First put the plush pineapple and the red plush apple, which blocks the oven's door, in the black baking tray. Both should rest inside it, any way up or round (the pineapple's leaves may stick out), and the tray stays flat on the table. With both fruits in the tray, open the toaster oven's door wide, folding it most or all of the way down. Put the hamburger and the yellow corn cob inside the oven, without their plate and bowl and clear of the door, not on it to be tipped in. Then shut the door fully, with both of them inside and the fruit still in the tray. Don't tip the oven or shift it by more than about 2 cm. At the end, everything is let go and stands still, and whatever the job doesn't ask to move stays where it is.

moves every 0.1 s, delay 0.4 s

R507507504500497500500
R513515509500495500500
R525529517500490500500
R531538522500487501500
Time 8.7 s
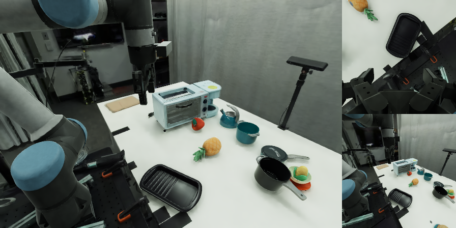C530 R480556375500600500485500401085

R539547527500483501500
R541550529500482501500
R542552530500482501500
R541552530500482501500
R541551530500482501500
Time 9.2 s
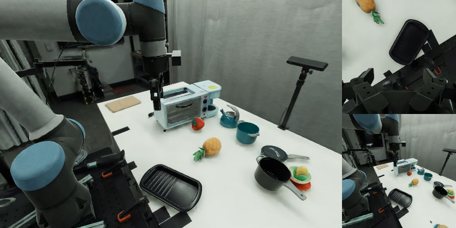C530 R490566381501600500498500400085

R542551530500481501500
R543550530500482501500
R543550529500482500500
R541550529500483500500
R540551529500483500500
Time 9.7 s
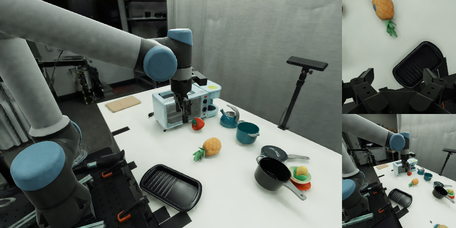C530 R512591396500600500529500404085

R536548526500486501500
R532546523500489501500
R525540518500493501500
R521536515500495500500
R514528511
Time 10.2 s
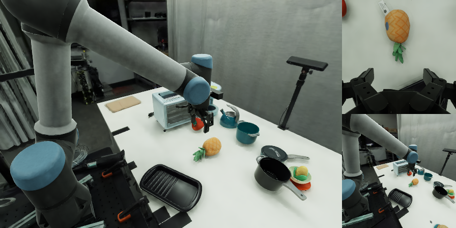C530 R532613409500600500554500416085

R511523509
R506515505
R504511503
R501506501
R500504501
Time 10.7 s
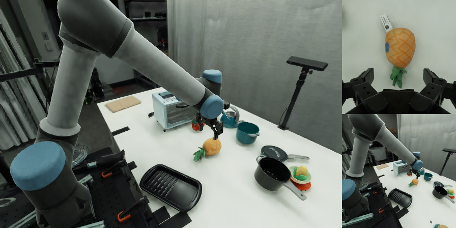C530 R541626415500600500560500420085

R499502500
R498502500
hold
hold
hold
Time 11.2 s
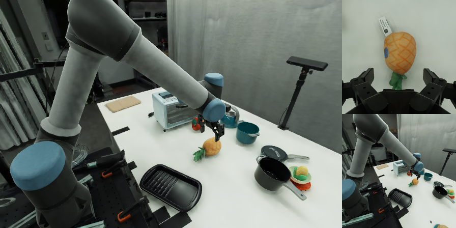C530 R542630416500600500560500420085

hold
R502512501
R505523501
R506535502
R506537501
R504534501
R503528500
R501521500
R500518499
R500508499500500500460
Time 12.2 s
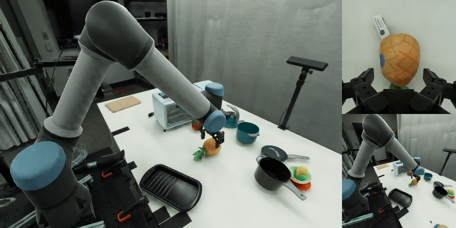C530 R544642417500600500560500420085

R500500499500500501460
R500496500500500501460
R501497500500500500460
R501497500500500499460
R501498499500500499460
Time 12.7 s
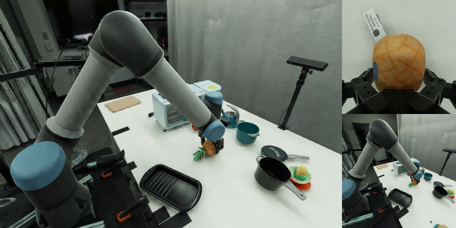C530 R544650417500600500560500420076

R501498499
R501498500
R501498500
R501498500
hold
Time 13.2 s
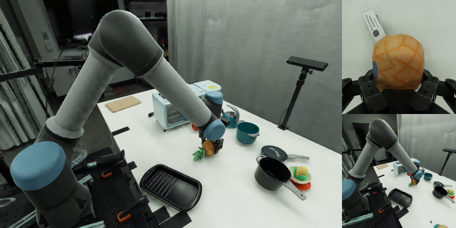C530 R544650417500600500560500420069

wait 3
R498488498500502501490
R496477497500504501490
R486460490500510502490
R477451484500515502490
R459457472500523504490
R448469466500527505490
R438486459500531506490
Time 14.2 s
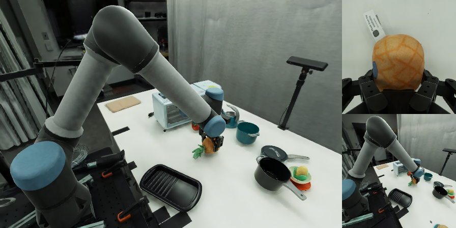C530 R543644416499600500557501418069

R437493458500531505490
R436500457500532505490
R437500458500531505490
R437500458500531506490
R437499458500531506490
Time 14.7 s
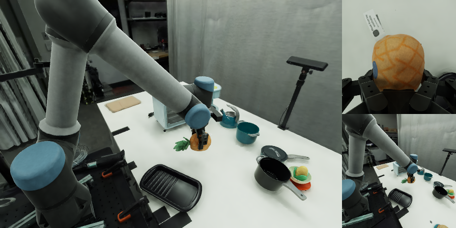C530 R523629402493600501522503402069

R443507462500529505490
R449515466500527505490
R464528477500520504490
R475534485500515503490
R488534493500508501490
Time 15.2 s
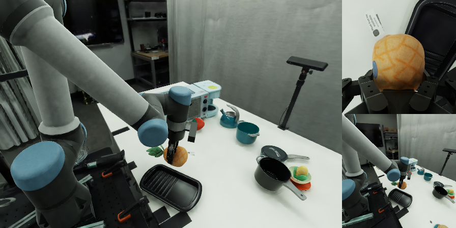C530 R491629381486599506468502405069

R492529496500505501490
R496519499
R497513500501502501490
R498506500501501501516
R497505500501501501516
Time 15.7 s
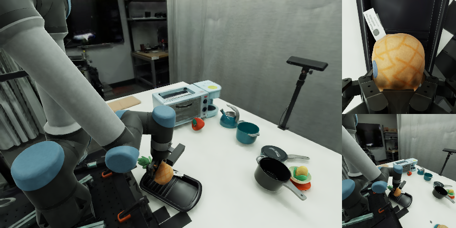C530 R481641374484598509448500414069

R497503501500500501516
R498503501500500500511
R499502501
R498502500
R498501500
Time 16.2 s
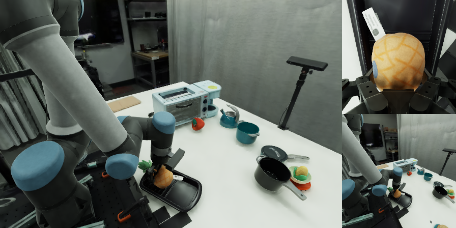C530 R481644374484598510447500415079

R498501500
hold
hold
R501489499
R503478498
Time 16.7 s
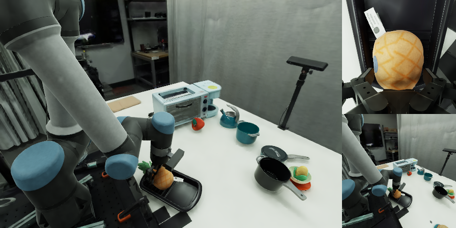C530 R480645374484598510447500415085

R509456497
R513443497
R524449519500505500500
R533466540501509500500
R539486560501511501500
R539494563502511501500
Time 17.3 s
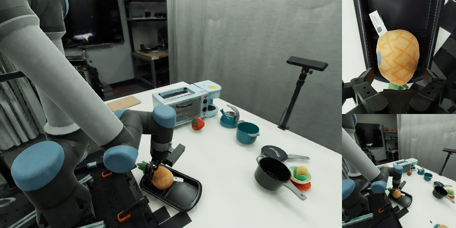C530 R482632373483598510447500415085

R538500566501511502500
R539500566501512501500
R539500565501512501500
R539500566502512501500
R539500566502512501500
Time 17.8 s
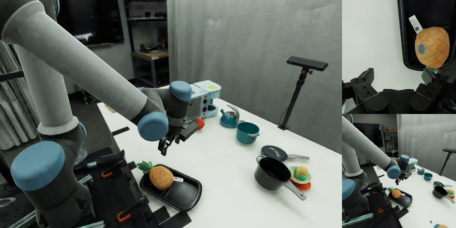C530 R497624394484598514436500423085

R538500567501511501500
R538500566501511501500
R538500565501511502500
R536502562502511501500
R534504559501510501500
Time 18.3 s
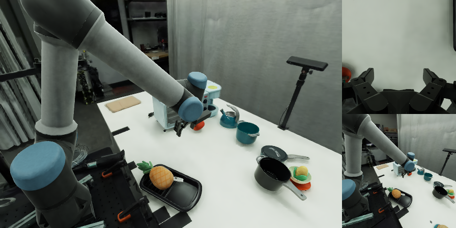C530 R515624423485597519422501437085

R528508551501508501500
R525510545501506501500
R518512533501504501500
R514512527
R508510517
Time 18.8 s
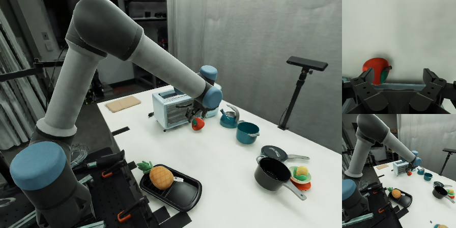C530 R532625451487596523413501451085

R505508512
R502504505
R501502503
hold
hold
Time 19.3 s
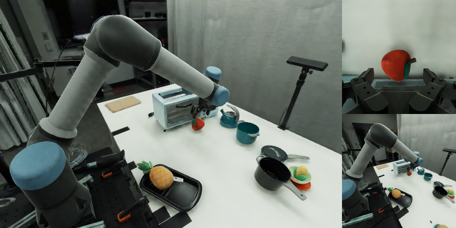C530 R539630464488596525411500455085

R498508505
R497516508501500501500
R496526513
R495530515503500501500
R495531514
R495529511
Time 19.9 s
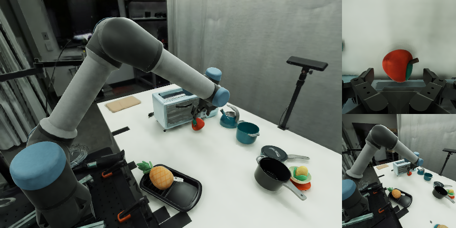C530 R539632466488596525411500455085

R496525508
R497521507
R498515505
R499513504
R500505502500500500460
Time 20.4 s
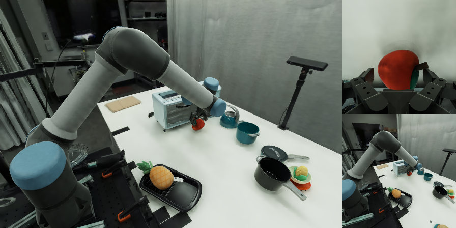C530 R537645471487595527411500455085

R500499501500500500460
R500496501500500500460
R500497501500500500460
R500498501500500500460
R500498501500500500460
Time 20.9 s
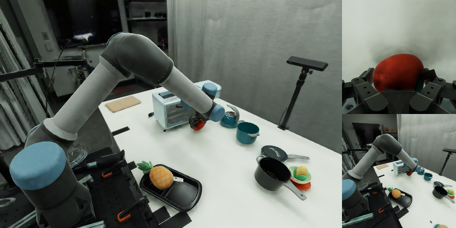C530 R536651472486595527411500455075

R501498501
R501498501
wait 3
R499489498
R499479496
R496462487
R495453479
R489454460
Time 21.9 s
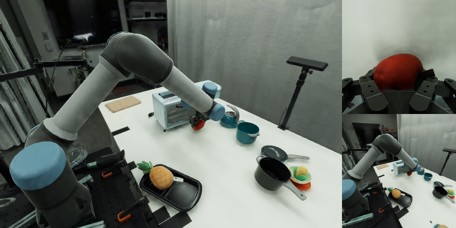C530 R536650473486595527411500455067

R486463448
R483479435
R482489433
R481498430
R481498430500499500490
